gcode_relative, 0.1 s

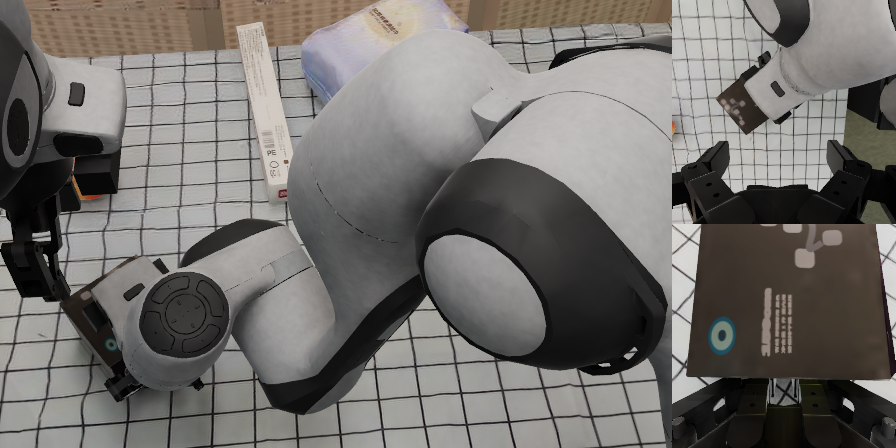R 355 228 28, 31 26 -92, 63 -78 -1, 15. L 336 258 307, 0 1 -100, -100 -4 0, 85. Camera -70 37 914, 57 -2 -82, -4 -100 0

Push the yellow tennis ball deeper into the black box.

T1 G91 G1 X-10.8 Y-8.6 Z3.3 A-0.5 B0.6 C0.1 S40.7
